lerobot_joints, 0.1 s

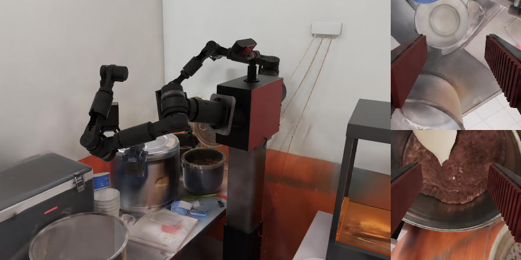R joints 11 75 128 59 -27 64 0, 365 -160 254, -33 -12 -94, 57 -82 -9, 58. L joints 34 53 -79 -106 -74 131 -28, 415 421 414, 4 -1 -100, -62 -78 -2, 53. Camera -763 1386 1045, 55 -76 -34, -81 -59 0
{"right_j1.pos": 11.1, "right_j2.pos": 74.6, "right_j3.pos": 127.5, "right_j4.pos": 59.2, "right_j5.pos": -27.1, "right_j6.pos": 64.4, "right_j7.pos": -0.1, "right_grip.pos": 67, "left_j1.pos": 34.5, "left_j2.pos": 52.7, "left_j3.pos": -79.2, "left_j4.pos": -106.2, "left_j5.pos": -74.1, "left_j6.pos": 130.9, "left_j7.pos": -27.6, "left_grip.pos": 62}

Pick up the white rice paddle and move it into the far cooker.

{"right_j1.pos": 10.8, "right_j2.pos": 74.9, "right_j3.pos": 127.6, "right_j4.pos": 60.3, "right_j5.pos": -27.7, "right_j6.pos": 63.3, "right_j7.pos": -1.2, "right_grip.pos": 69, "left_j1.pos": 32.0, "left_j2.pos": 53.4, "left_j3.pos": -77.5, "left_j4.pos": -105.2, "left_j5.pos": -74.2, "left_j6.pos": 131.1, "left_j7.pos": -24.9, "left_grip.pos": 64}
